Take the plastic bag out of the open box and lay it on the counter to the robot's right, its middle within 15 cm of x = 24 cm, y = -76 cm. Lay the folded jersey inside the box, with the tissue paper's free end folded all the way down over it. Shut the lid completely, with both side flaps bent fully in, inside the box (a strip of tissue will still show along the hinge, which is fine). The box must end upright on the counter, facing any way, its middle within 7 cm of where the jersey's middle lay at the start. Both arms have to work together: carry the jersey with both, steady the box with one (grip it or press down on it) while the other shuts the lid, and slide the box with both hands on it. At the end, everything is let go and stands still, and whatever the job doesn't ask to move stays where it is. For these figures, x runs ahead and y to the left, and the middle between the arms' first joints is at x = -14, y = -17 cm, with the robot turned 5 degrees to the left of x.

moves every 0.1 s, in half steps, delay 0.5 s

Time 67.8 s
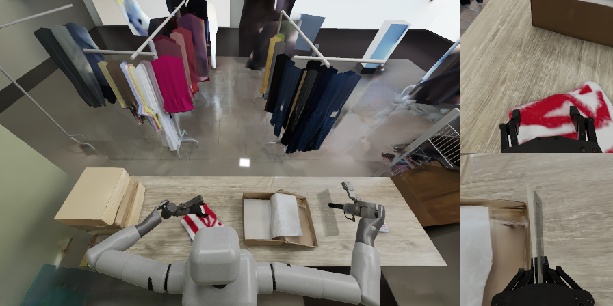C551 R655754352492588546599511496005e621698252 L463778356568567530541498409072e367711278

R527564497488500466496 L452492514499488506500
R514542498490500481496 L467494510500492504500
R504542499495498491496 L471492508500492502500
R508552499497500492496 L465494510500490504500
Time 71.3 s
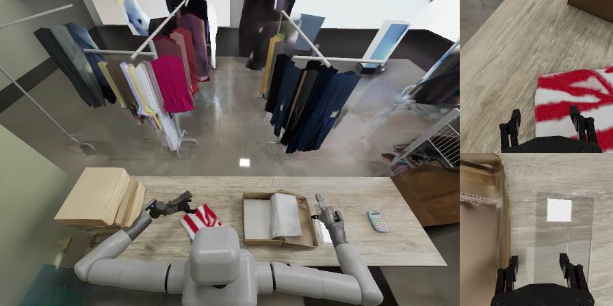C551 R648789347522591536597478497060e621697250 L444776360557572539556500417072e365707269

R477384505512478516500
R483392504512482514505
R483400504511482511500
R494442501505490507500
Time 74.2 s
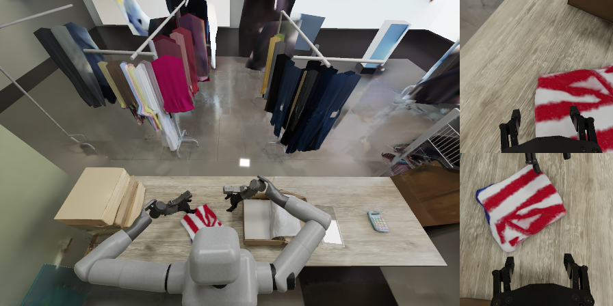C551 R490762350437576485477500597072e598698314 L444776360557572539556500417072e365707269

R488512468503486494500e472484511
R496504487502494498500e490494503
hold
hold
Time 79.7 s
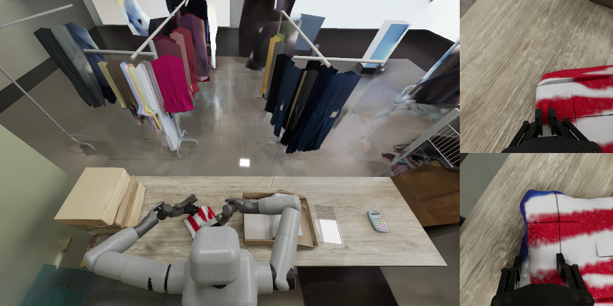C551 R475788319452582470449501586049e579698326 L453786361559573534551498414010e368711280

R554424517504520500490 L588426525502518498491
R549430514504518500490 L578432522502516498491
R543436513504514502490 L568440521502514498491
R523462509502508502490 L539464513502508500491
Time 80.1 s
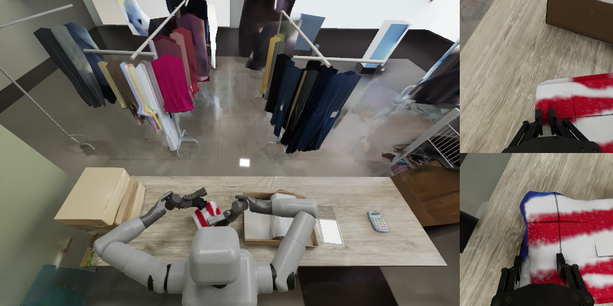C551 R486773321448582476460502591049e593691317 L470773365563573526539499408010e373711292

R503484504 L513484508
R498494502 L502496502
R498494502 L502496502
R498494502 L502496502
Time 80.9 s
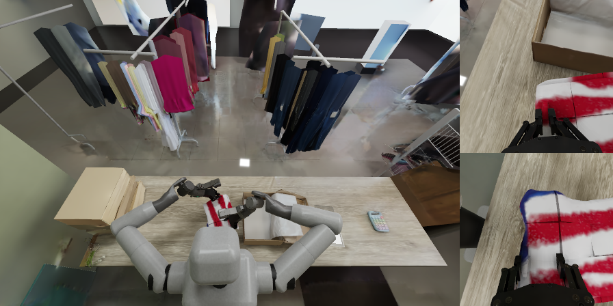C551 R498759324445582484473501596049e606686304 L487759369566572518527499404010e382709307

hold
R524496501500512500490 L530498502500508500491
R550492500500526500490 L560494504500518500491
R546494502500524500490 L554496503502516500491
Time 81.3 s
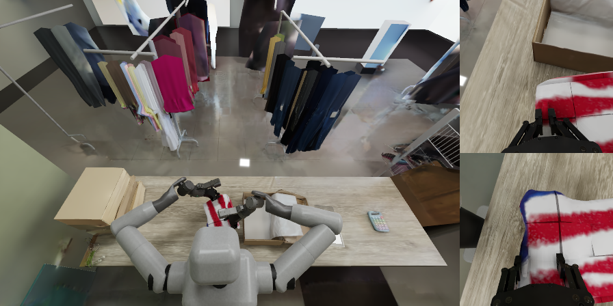C551 R498759324445582484473500596049e606686303 L487758370566572519528499404010e382709308

R548496502500522500490 L552498506500514500491
R558496501500524500490 L560498507500516500491
R564496500498528500490 L567498510502518500491
R543498497498518500490 L539502509502510502492
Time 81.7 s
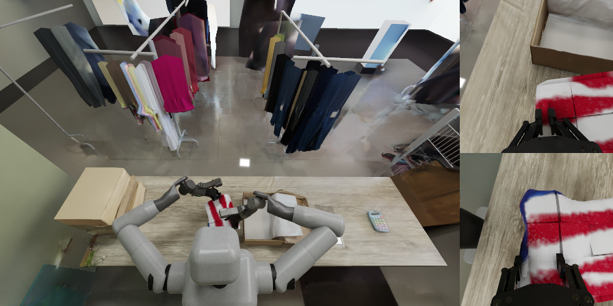C551 R502757324444582489481500598049e609687298 L493757370568572514521499402010e386708311

R543500495498508500490 L539502511502508502492
R557504495 L551500512502512502492
R563502496496506500490 L563500514502512502492
R545502498496508500490 L540502515502506502492
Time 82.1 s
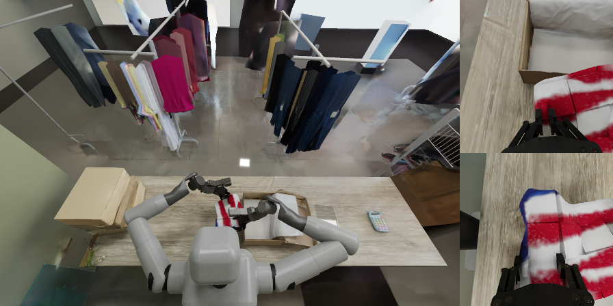C551 R513756324442582499498500600049e617692284 L507756369570571505508499400009e395707319

R545502498 L541504513
R559504495 L553504511504500502492
R565504496 L563504510
R545502498 L541504511
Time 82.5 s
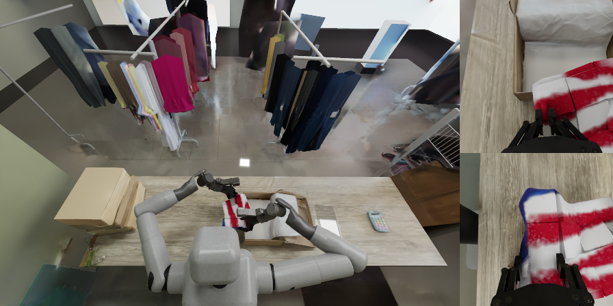C551 R523756324443582501501500600049e621697272 L519755369570571498498499400009e405706325

R541504497496502501490 L541504509
R551508496 L555506509502498500492
R557510497494502499490 L566504506
R539508497 L546502506
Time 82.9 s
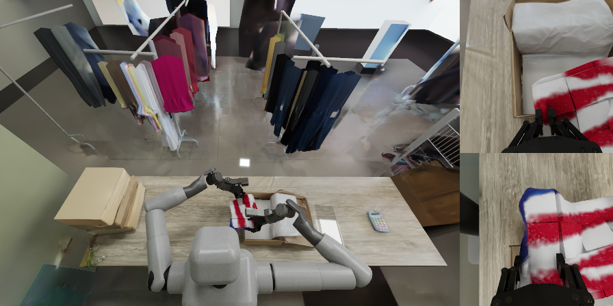C551 R534756323443582501502500600049e622702262 L531755369570572497495500400009e416706330

R532522498 L546510506504496500492
R537536497496500501490 L558520503
R527530493494502501490 L545518498
R515544496494502501490 L529534498504500500492
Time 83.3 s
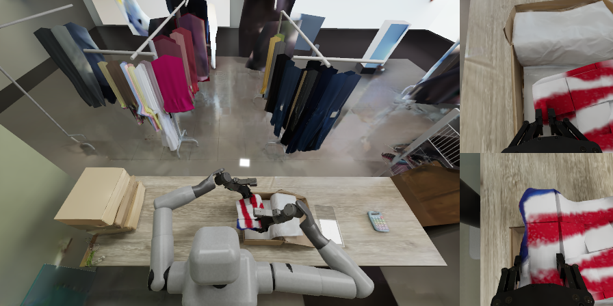C551 R543756322443582500502502600049e622706255 L542756369570572497495501400009e426706332

R508566497494500501490 L526554499
R505550493492500499490 L521542495
R501546492494500499490 L509544495502502498492e504534497
R500558496496500501490 L504558499506502497492e499542496
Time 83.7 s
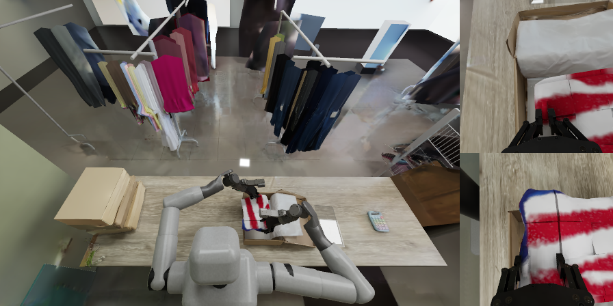C551 R549761322443582499503504600049e621707252 L551758369569572500497503400009e434708333

R501570492492500501490e502480529 L505574493502500498492
R501548492492498499490e503482525 L503552494
R503548492494498499490 L503552494502500500492
R502556496 L504560499
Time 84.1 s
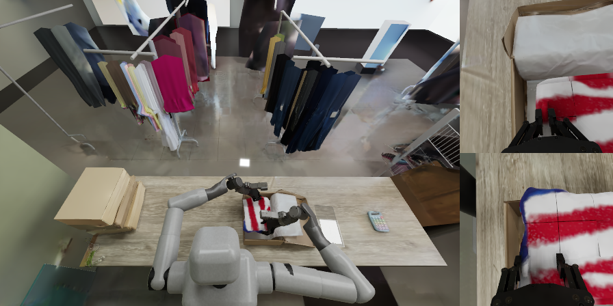C551 R550770323443582497504506600049e622706254 L554767370569573503497507400009e438713333

R501558490494500499490 L505564495502502498492
R503550492494500499490 L505552495
R501530492 L502530496
R503526492 L502524496
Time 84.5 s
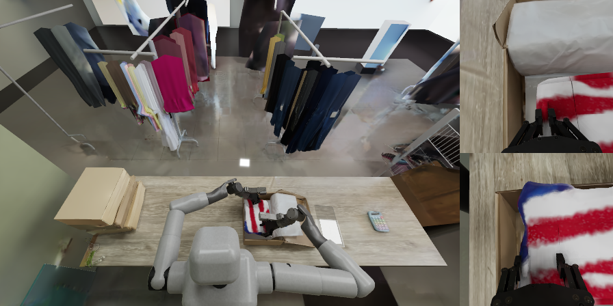C551 R551781323443582495503508600049e622704258 L555778370569572505497510400009e438719332

R505530495 L504526497502500500492
R505530493 L504528497
R503526492 L502524496
R501522492 L499526496
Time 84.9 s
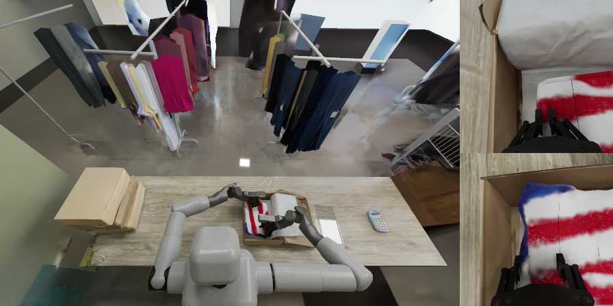C551 R551789323442581494503510599049e622703262 L555789370569572505497510401009e439724330

R501518490 L497526496
R501518490 L497526496
R501518490 L497524496
R501518490494500499490 L497524496
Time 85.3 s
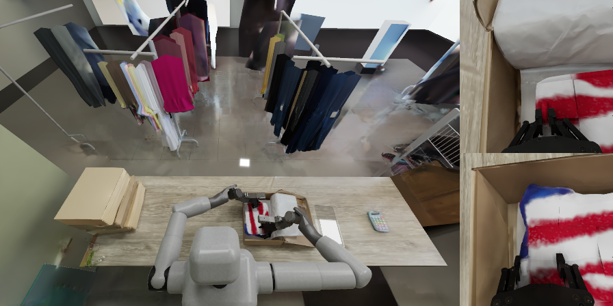C551 R551793323442582494504510599049e622702264 L556792370570571506497512401009e441726330

R501516490 L497522496e501518494
R503514490 L497516496e499516496
R503512490 L497512496
R503510490 L497512496
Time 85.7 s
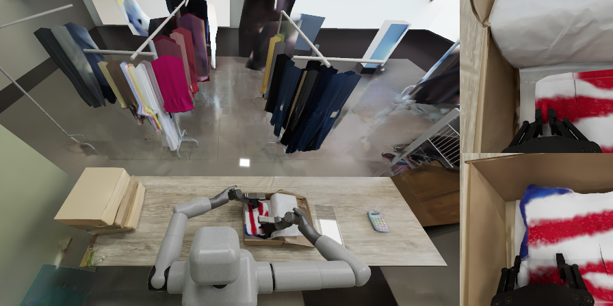C551 R551795323442582494503510599049e622702266 L556794370570571506497512401010e441727329

R503510490 L497512496
R503510490 L497510496
R503510490 L497510496
R503512490 L497510496
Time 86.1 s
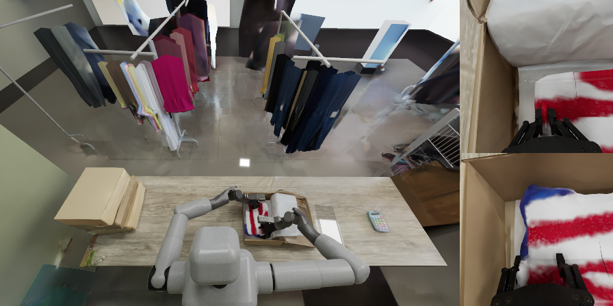C551 R551796323442581493503511599049e622702267 L557796370570571506497512401010e442729329

R503512488 L497510496
R503510488 L497510496
R503510490 L497510496
R503510490 L497510496
R503510488 L497510496
R503510488 L497510496
R503510490498500500520 L497510496500500502536
R503510490498500500520 L497510496500500502536
R505510491498500498517 L499508492500500500529
R508508499 L499506490498502500511
R508508499 L501504490
R506506499
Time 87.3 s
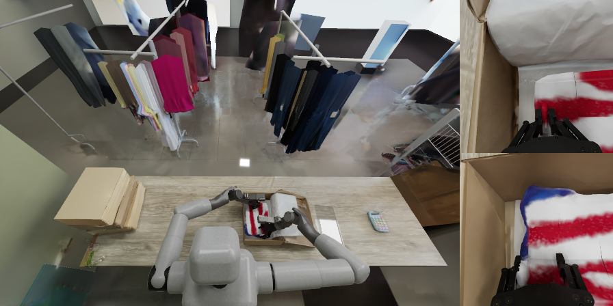C551 R551796323442581493503511599050e622702267 L556796370570571507497513401016e442729329

R504506499
R504504499
R510466499503500494500 L492460499496500503500
R514426500509500489500 L484422500489500507500
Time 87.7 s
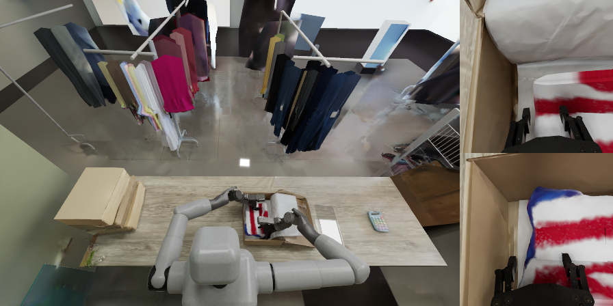C551 R551797322442581492502512599065e622702267 L556797370569572506497512401044e441729329

R507398509515498490500 L481394510489498505500
R503394510517498490500 L480392514491498505500
R508414501515498492495 L477414519493498505500
R511434489513498494495 L474432529496498503500
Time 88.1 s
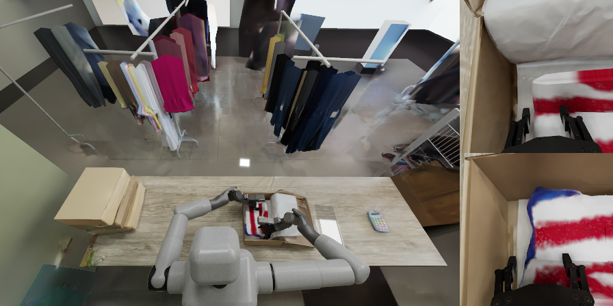C551 R553796320445583491503513599066e622703264 L555796368568573504496509401044e441727329

R518460468508500497486 L462462548
R522478450506498499486 L452480560
R523488448504498500488e477490423 L452490560
R517502458502500500486e481472443 L462502548502498500493
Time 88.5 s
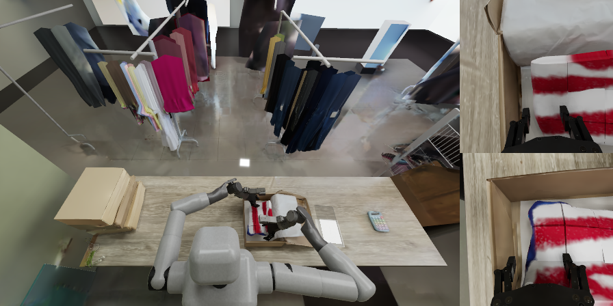C551 R555778320452588498503505600066e621706250 L551777369565576498496501400044e439718332

R517518464500500500489 L471512539502498500493
R507514479500498500494 L483510524500498500495
R499516494502500500489 L493516511500500500489
R496522500502498500493e505468509 L499522506502500498493
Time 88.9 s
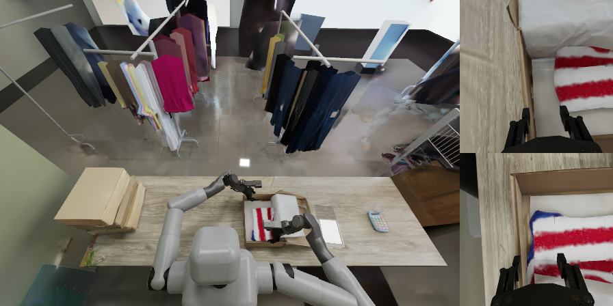C551 R560773311453588501503500600049e618708238 L543773378564577497496499400044e437713333

R497524496500498502493e506462513 L500526502500500500493
R499520494 L500520502
R498516498 L500514504
R498512502 L500510504
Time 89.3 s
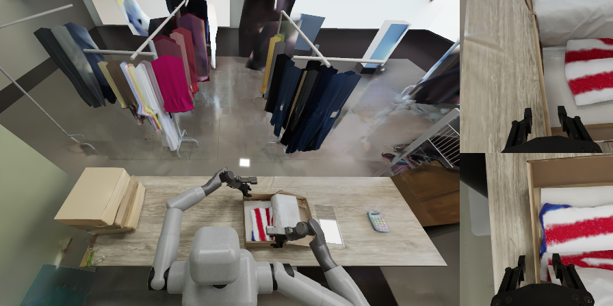C551 R563776307454589502504500600036e616704231 L539776382564577498497500400035e437713333

R498510502 L500508504
R496508501e504480513 L502508502
R496508501e504476513 L502510502
R498510498 L501508504
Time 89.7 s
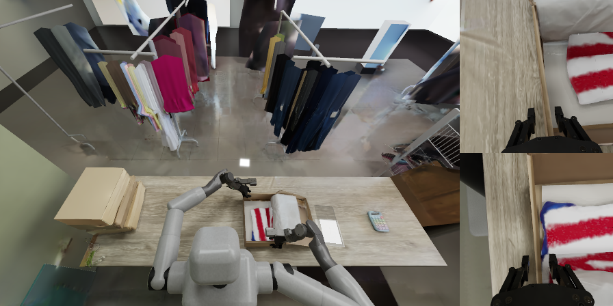C551 R563781306453588501504501600029e616700233 L539781382564577497497499400029e437715332

R498504500500498500493 L500502504502500498493
R498498502502498500493 L500498504502500498493
R498496504502498500486 L500496504500500498486
R496496503502500500486 L500496504500498500486
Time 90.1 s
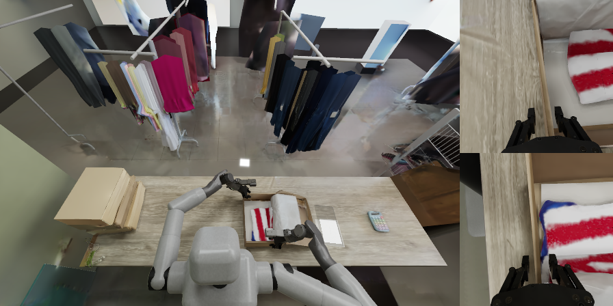C551 R563783306453588501503500600029e617699234 L539783382564577497497499400029e438717332

R496496501502500500489 L500496504500498500488
R496496501502498502492 L499496506502500500491
R498498502500498502494 L500496504502500498493
R500500502500500500495 L499496506500498500494
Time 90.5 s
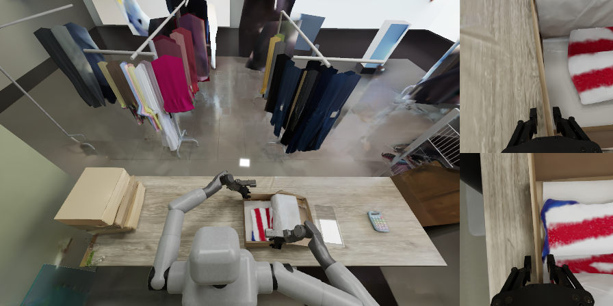C551 R563784306454589501503501600019e617697235 L539784382564577497496500400020e438717332

R502500502500500500495 L498496504500498500495
R500500500500500500495 L500498504500500500495
hold
hold
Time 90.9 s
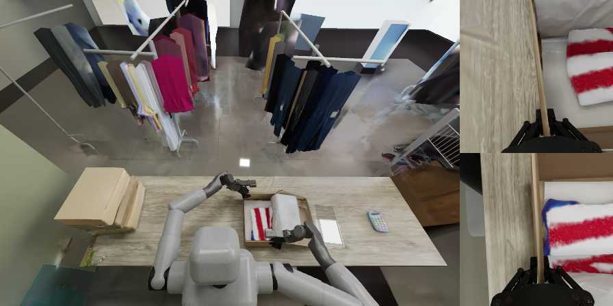C551 R562784306453588501503500600007e617697235 L539784382564577498496500400007e438717332

hold
hold
R483498506500496500494 L469500502500494500494
R466498512500490500494 L439500502500490500494
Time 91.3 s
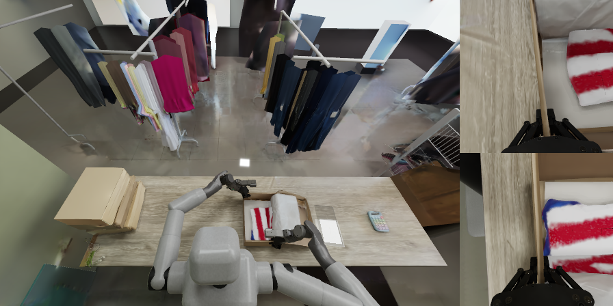C551 R562784306453588501503500600007e617698235 L539784382564577497497499400007e437717332

R456498515500486500494 L423500504498488500494
R473498509500492500494 L453500502498494500494
R473500509500492500494 L456500500500494500494
R464500512500490500494 L439502500500490500494
R456500515500488500494 L425502501498488500494
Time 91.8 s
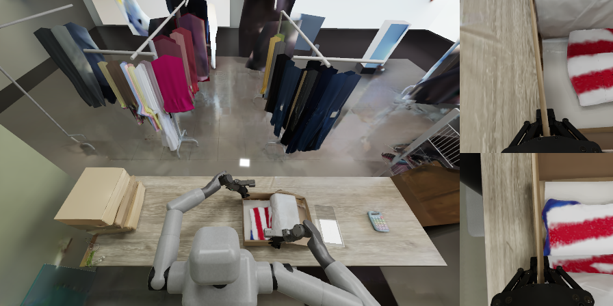C551 R559784308453588500500500600007e618698238 L534784383564577500500500400007e433717332

R473500509500492500494 L454502500500492500494
R473500509500492500494 L454500498500492500494
R462500511500490500494 L440502498500490500494
R456500515500488500494 L426502499498488500494
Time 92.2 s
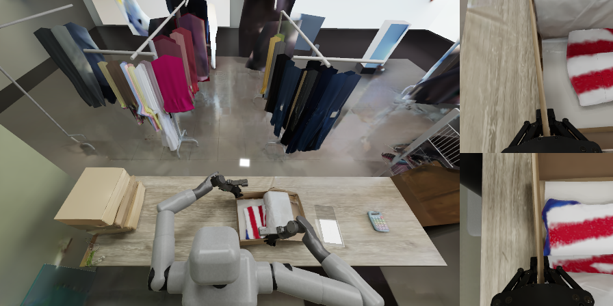C551 R552784310453588497493500600007e620700246 L522783383564577504506500400007e421718330

R473500509500492500494 L456500498498492500494
R473500509500492500494 L456500498500492500494
R464500512500490500494 L440502496500490500494
R456500513500488502494 L426502495498488500494
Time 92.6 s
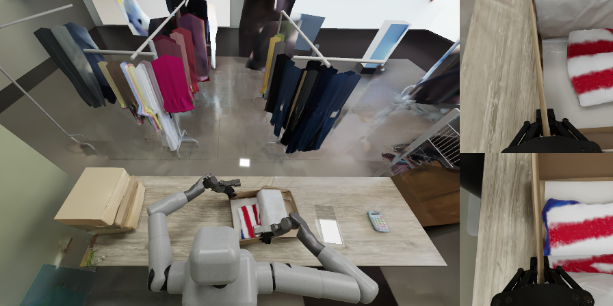C551 R545784312454588494486500599007e622701255 L511783383564577508513500401007e410718326

R473500507500492502494 L456500496498494500494
R473500507500492500494 L456502496500492500494
R463500509500490500494 L440502495500490500494
R454498512500488500494 L426502493498488500494
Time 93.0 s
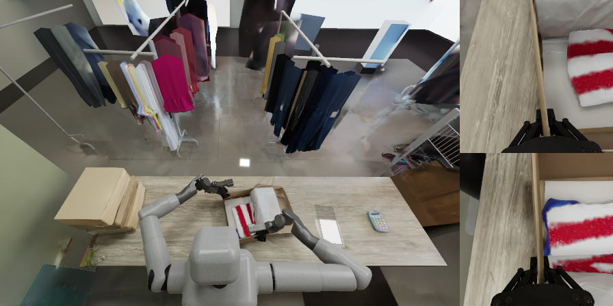C551 R539784314454588490480500598007e622702264 L499783383563577512519500402007e401718322

R473500507500492500494 L454502494500492500494
R473500507500492500494 L455502492500492500494
R461500509500490500494 L441502491500490500494
R452500510500488500494 L427502489498488500494
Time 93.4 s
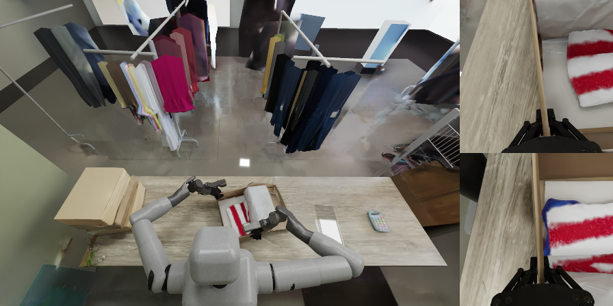C551 R532784316454588487473500596007e621704274 L488783382562577516526500403007e393717316

R473500507500492500494 L457502493498494500494
R473500507500492500494 L457502493500494500494
R461500507500490500494 L441502489500490500494
R453500508500488500494 L427502485500488498494
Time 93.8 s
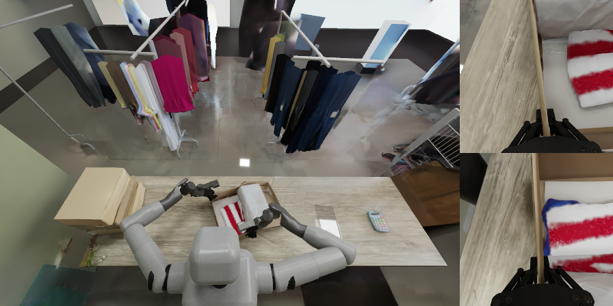C551 R525784318455588484467500594007e618705283 L477783381561577520532500405007e385716310

R471500504500494500494 L459502491500492500494
R471500504500494500494 L459502489498492500494
R461500505500490500494 L441500485500490500494
R453500506500488500494 L428502483500488500494
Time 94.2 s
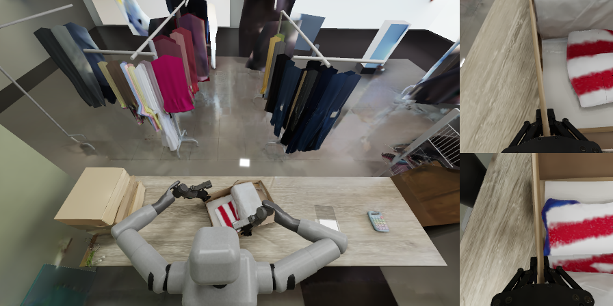C551 R518784320457588481461500592007e614706293 L466783379559577524538500407007e379715302

R471500504500492500494 L459502489498494500494
R471500504500492500494 L457502487498492500494
R461500505500490500494 L442502483500490500494
R451498504500488500494 L428504479500488500494
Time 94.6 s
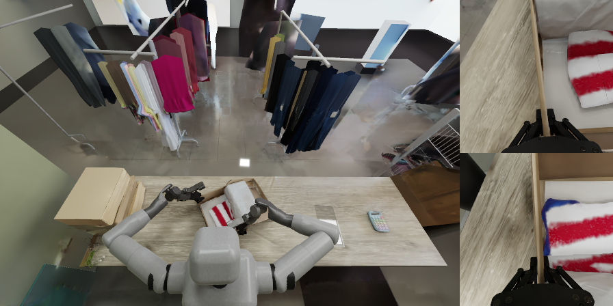C551 R511784321458588479455500589007e609707301 L455783377557577528544500410007e374714294

R471500502500492500494 L459504487498494500494
R471500502500492500494 L458504485498492500494
R459500503498490500494 L442504481500490500494
R453500504500488500494 L434504478500488500494
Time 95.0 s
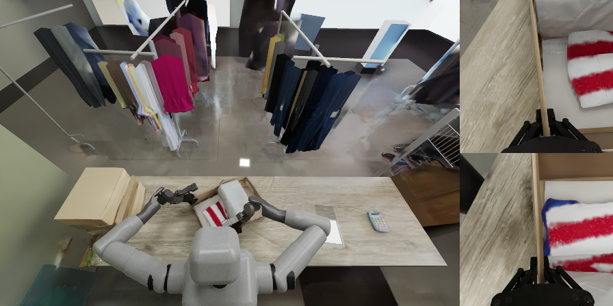C551 R503784322459588476449499586007e604708309 L444783374555577532550500413007e370712286

R469500502500492500494e468488526 L460504485498494500494
R476498501500494500494e473486521 L468502486498494500494
R477500503500494498494 L467502488
R478500501500494500494 L467504488500494498494
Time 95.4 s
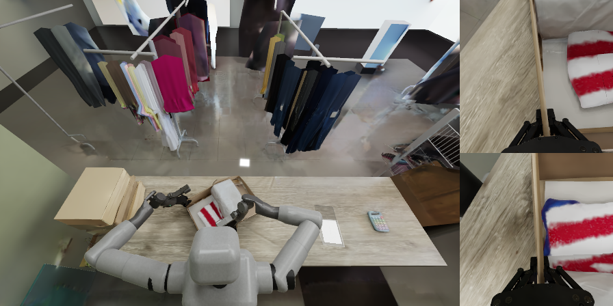C551 R496784323461588474444500583007e597708315 L433783371553577536556500417007e367710278

R482500502 L475504489
R486500500500496500494 L479504489498496500494
R488500500 L483504492
R490500501 L487504492
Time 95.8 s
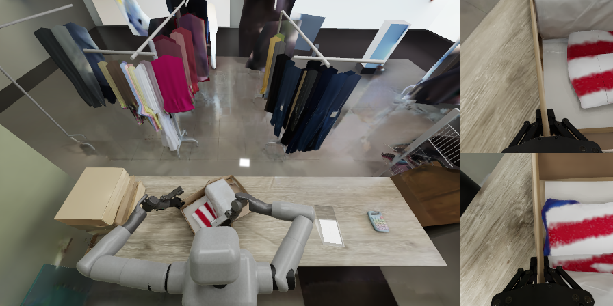C551 R490783323462588472440500580007e590708320 L424783369551577538560500420007e366708271

R492500501500498500494 L487504492498498500494
R492502501e487488508 L487504492
R492502501500496500494e487486508 L487504494
R494500503 L489504495500498500494
